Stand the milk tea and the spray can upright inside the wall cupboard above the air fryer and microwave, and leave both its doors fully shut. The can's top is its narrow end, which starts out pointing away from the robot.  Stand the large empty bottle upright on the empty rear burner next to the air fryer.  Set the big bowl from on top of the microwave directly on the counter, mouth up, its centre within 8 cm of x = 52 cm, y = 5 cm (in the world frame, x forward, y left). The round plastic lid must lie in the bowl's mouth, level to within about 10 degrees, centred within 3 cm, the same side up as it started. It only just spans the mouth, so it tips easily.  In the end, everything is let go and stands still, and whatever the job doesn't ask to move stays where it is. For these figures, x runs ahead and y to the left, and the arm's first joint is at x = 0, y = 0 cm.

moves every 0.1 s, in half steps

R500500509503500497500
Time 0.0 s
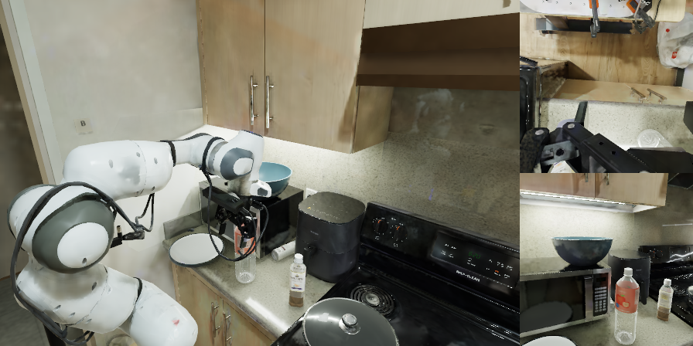C520 R476630446481598493424490564088e414562357

R500500520505500493500
R501502548515500487500
R499504572520500478500
R496506590526500474500
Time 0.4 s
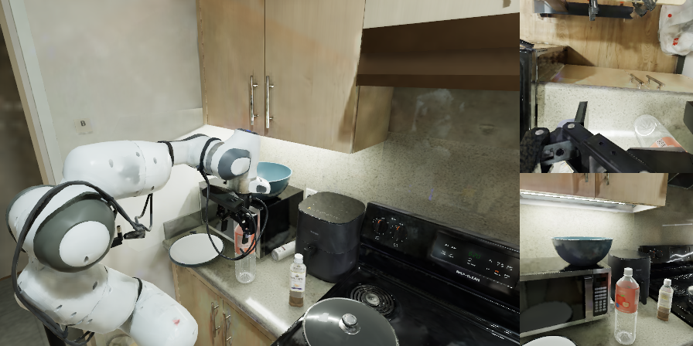C520 R477630453488599500423491563088e414562357

R491506596528500471500
R490504583526500474500
R491502581528502475500
R492502582531502474500
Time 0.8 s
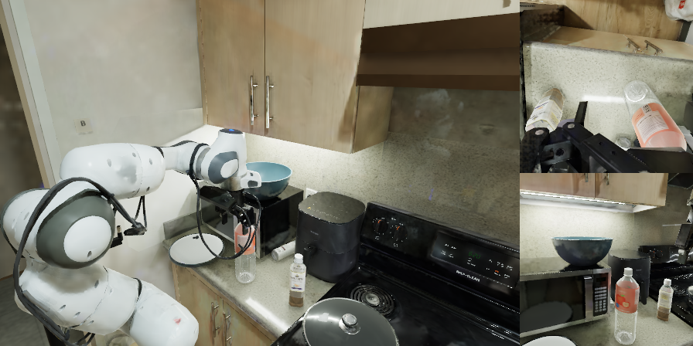C520 R477631468501599513421493561088e413562357

R495502572528502475500
R493504576529502473500
R493502580529502473500
R494502569526502476500
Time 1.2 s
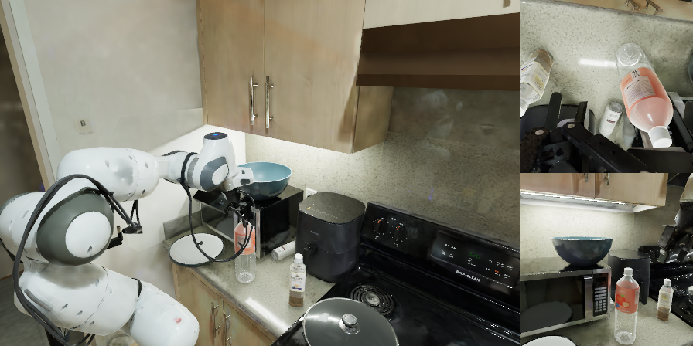C520 R477631481514595527420495560088e412562357

R495502572528500475490
R496502573528500475490
R498504569526500476492
R499506561520502478488
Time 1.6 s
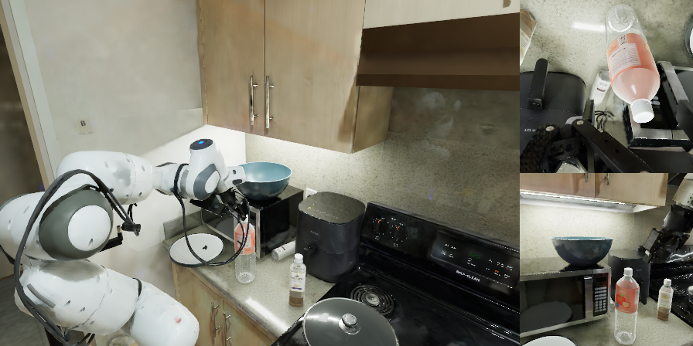C520 R476630492525588540419496558076e410562359

R503506552518502479487
R509506543514502482490
R513504536512502483500
R514504528510504487500
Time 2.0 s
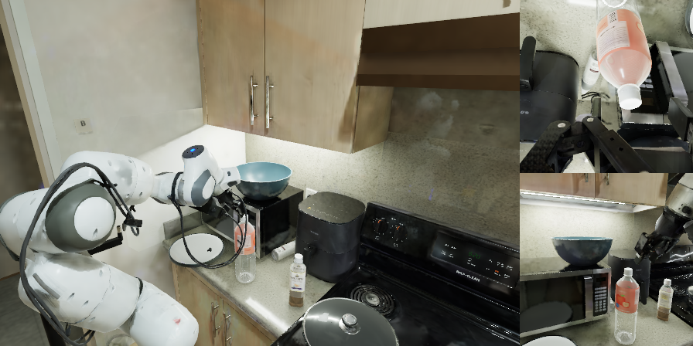C520 R475631500531582548418497558065e410562362

R514502523507504488500
R512502518507504490500
R510502517505502489500
R510502517505502489500
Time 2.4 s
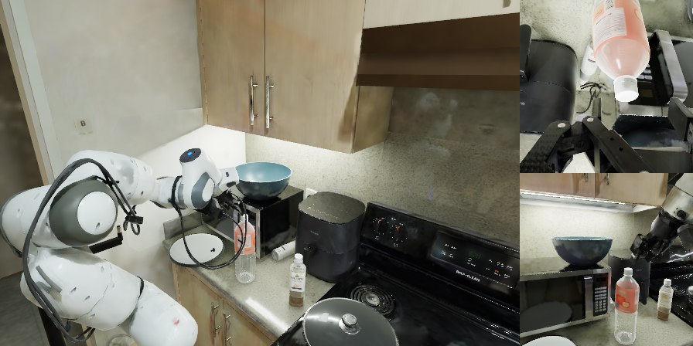C520 R476631503534579551418498558065e410561364

R511502516505502489500
R511502509504502491500
R509504504502502495500
R509502500
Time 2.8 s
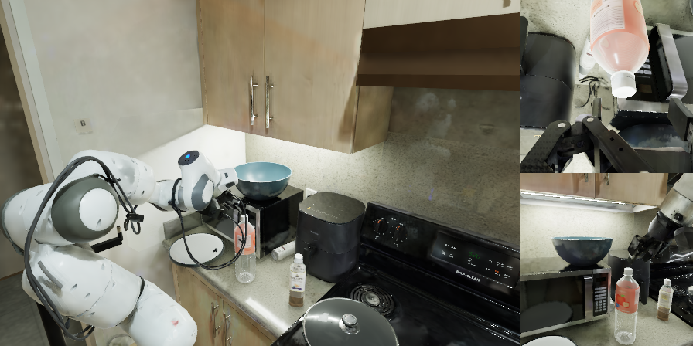C520 R476631505535577553418499557065e409561365

R510502498
R510500498
R510502498
R507502499
R504502500
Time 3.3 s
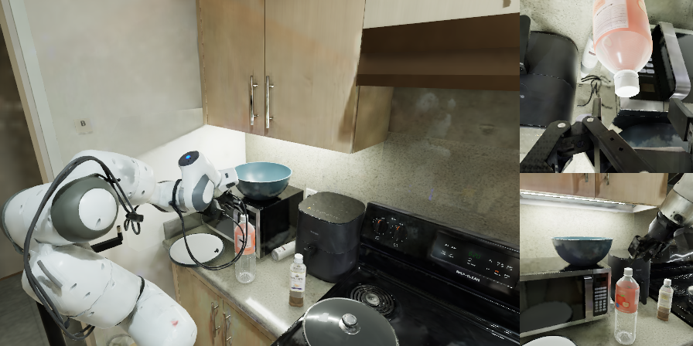C520 R477631505537577552419499558065e409561366

hold
hold
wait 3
R503504503
R506510507
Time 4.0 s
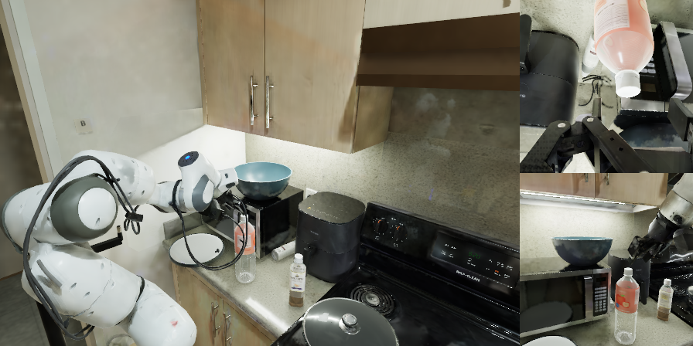C520 R477631505537577552419500558065e409561367

R513528519
R520542529
R527556538
R531562544
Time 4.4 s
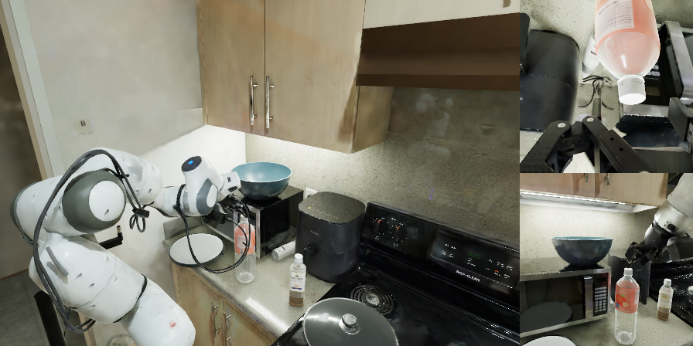C520 R480637508538576552419501558065e411559372

R527556543
R524546541
R515528535
R509514528
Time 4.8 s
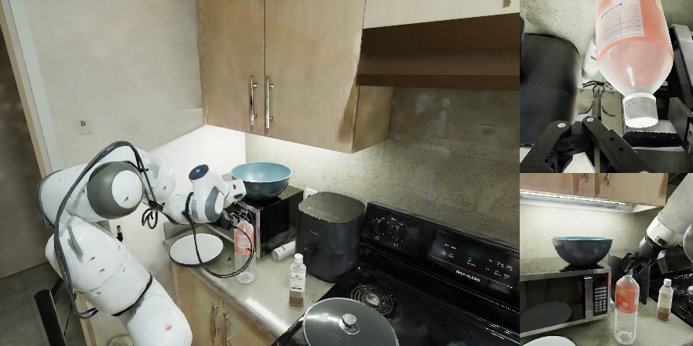C520 R483644512538577552419500558065e415557380

R506502522
R502496516
R501494512
R500494509
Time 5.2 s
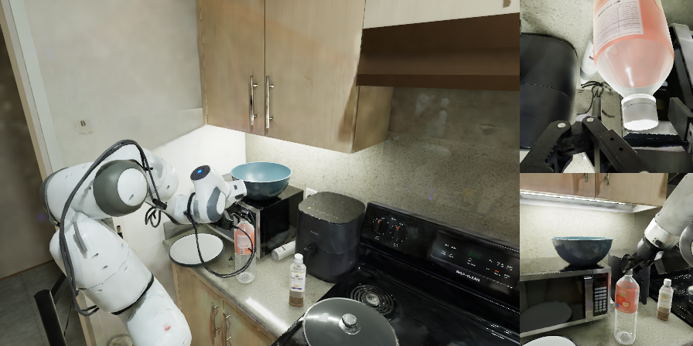C520 R484645513537577552419500558065e417557382

R501494507500500500460
R501496507500500500460
R502498505500500500460
R501500503498500499460
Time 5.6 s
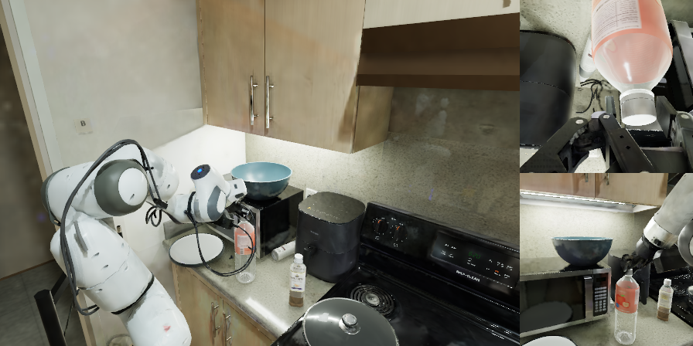C520 R484644514538576553419500558038e417557383

R500500500498500499460
R500500500498502499467
R499500497499502502469
R499500497499502502469
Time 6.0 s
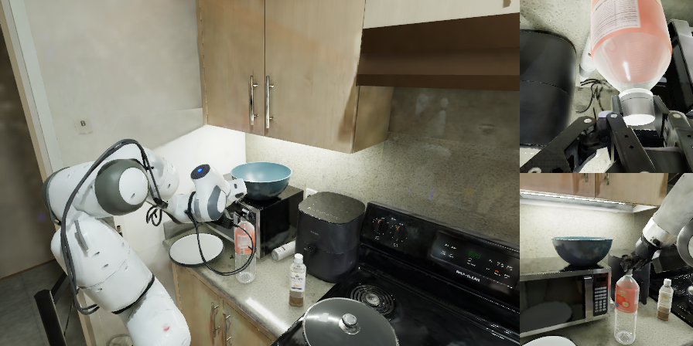C520 R484644515538576552419500558032e417557383

R500500496499500502469
hold
hold
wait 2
R497492497
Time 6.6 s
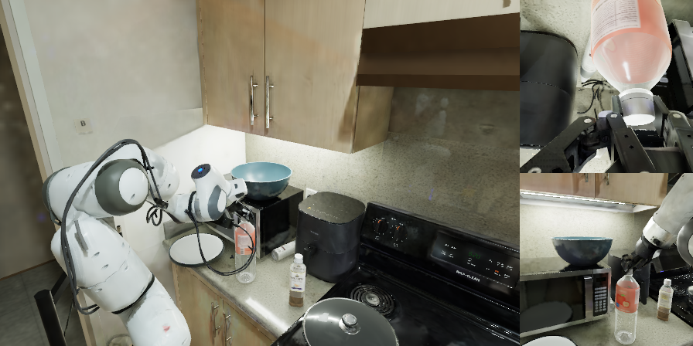C520 R484644514538577552419500559032e417557383

R497482497
R499454497
R502428496
R502420496
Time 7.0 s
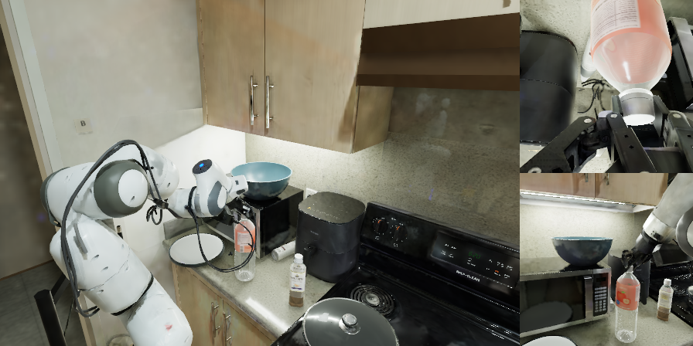C520 R485640514537578551419499559032e417557381

R501424494
R499448493
R498472495
R498486495
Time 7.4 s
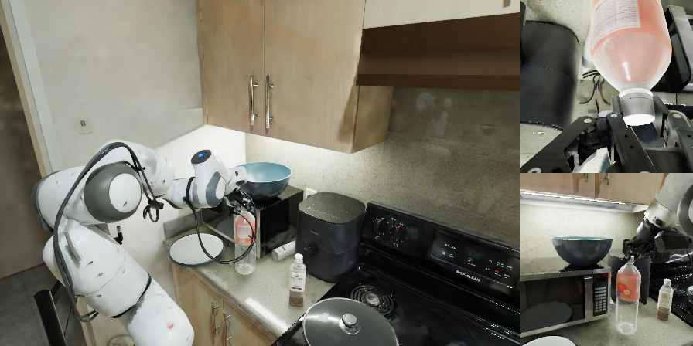C520 R485633514537577552420499559032e416557377

R499494497
R499494497
R499494497
R499494497
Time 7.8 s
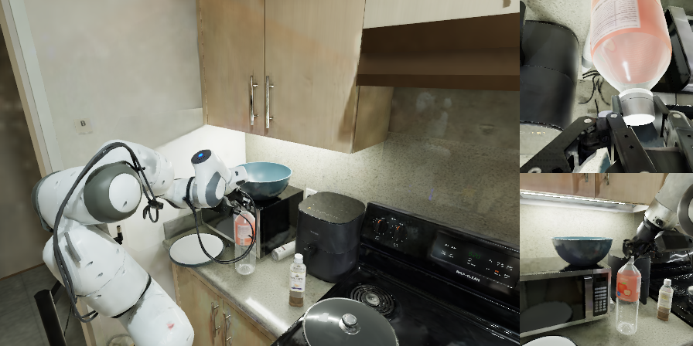C520 R485633514537577552419499559032e416557377

R499494497
R499496497
hold
hold
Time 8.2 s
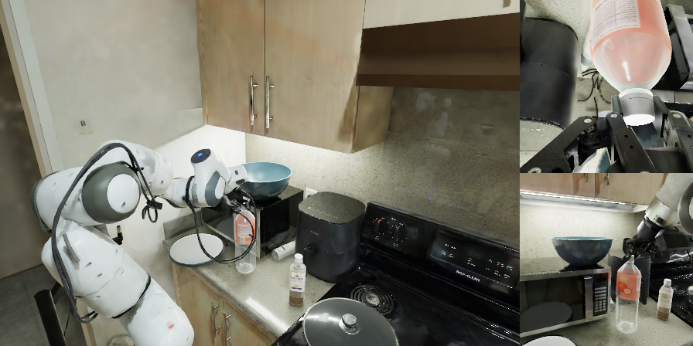C520 R485632514537577552419500558032e415558377

hold
R499504497
R499504497
R501502498
hold
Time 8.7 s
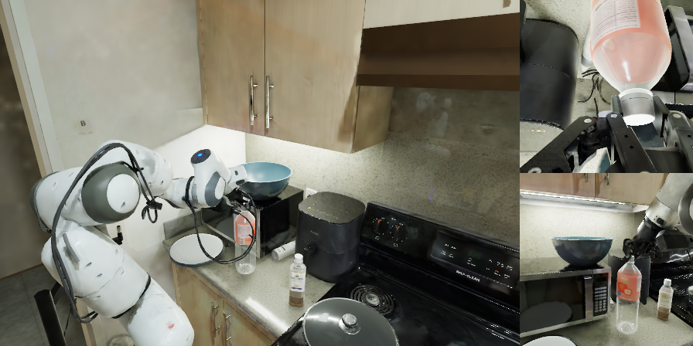C520 R485632513537577552419500558032e415558377

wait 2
R508490497
R515482496501502498490
R537456490501504498490
R556434487503504499490
R578406482503506499490
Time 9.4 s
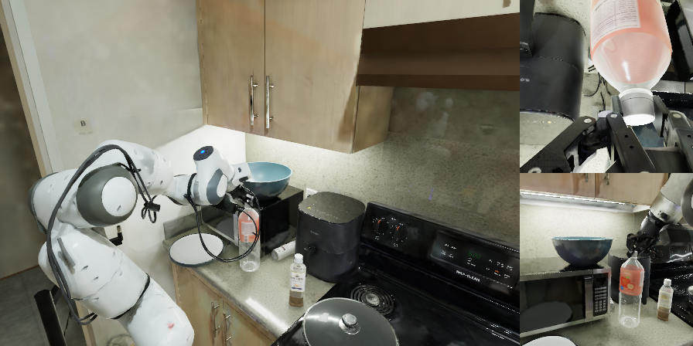C520 R490626511539576552420500560032e415558375

R591388481504506502490
R598378482504508502490
R601376483504506502490
R601380483502506501490
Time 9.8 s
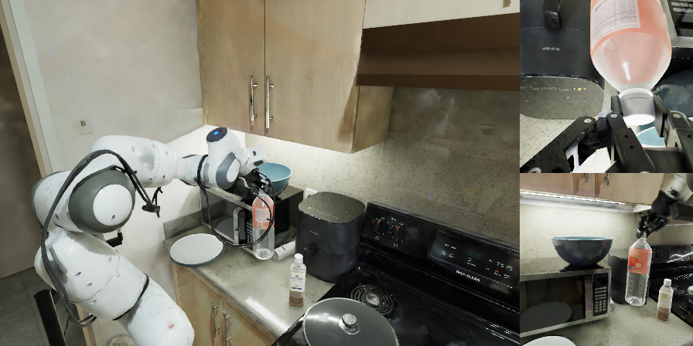C520 R504609506542574553423498563032e416558372

R603384484502506501490
R608394482501508503490
R614402478499508502490
R614424480497508501490
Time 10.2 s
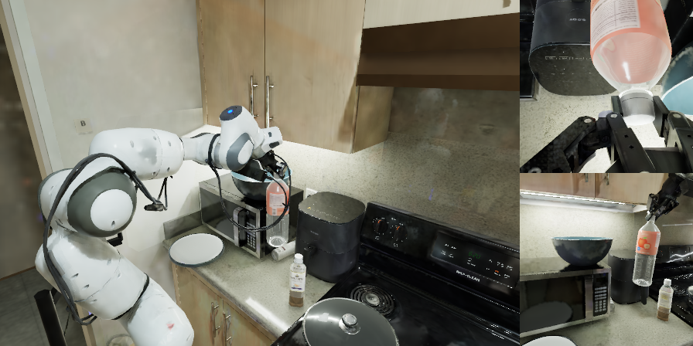C520 R518592500544573553425497566032e418557372

R608442482497508501490
R600456485497506503490
R598468482495506502490
R601472479495506502490
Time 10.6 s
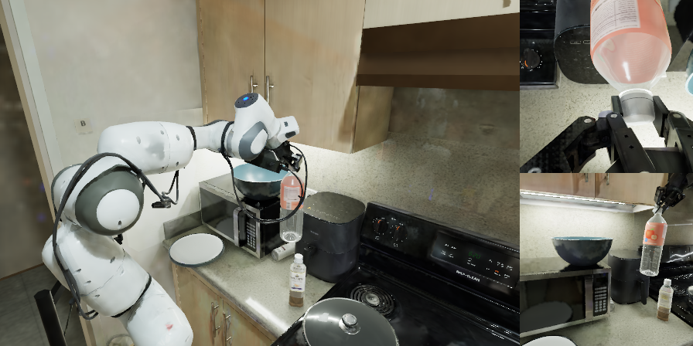C520 R530584494546573551428497569032e422556374

R597478477495506502490
R601488474495508502490
R604498471493508501490
R601504474493508501490
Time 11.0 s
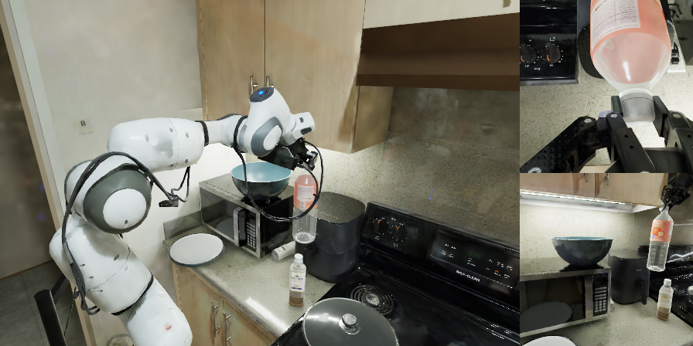C520 R542581488547573549430497572032e426556376

R602514473493508501490
R602522471493508501490
R603528469493508501490
R606536468493508501490
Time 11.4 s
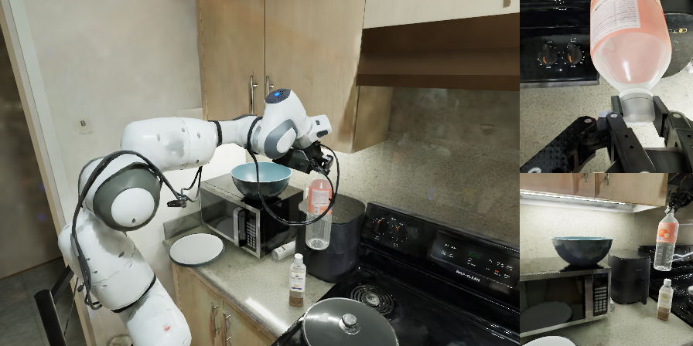C520 R553583482549575545433499574032e430555379

R605540470495508502490
R607542470496506500490
R585532485
R586534488496506498490
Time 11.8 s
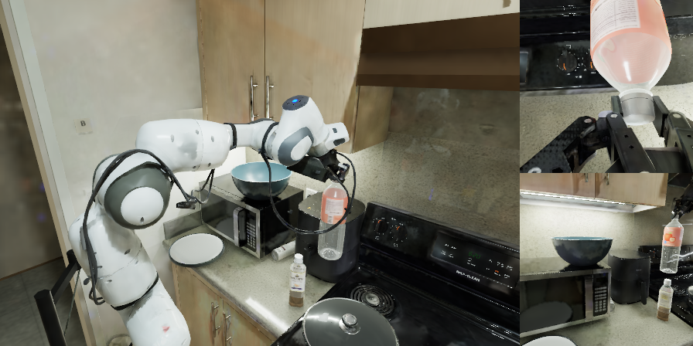C520 R564588475549576543435499576032e435555381

R591540487496506498490
R601546483499508497490
R588540488499506497490
R591544487499506497490
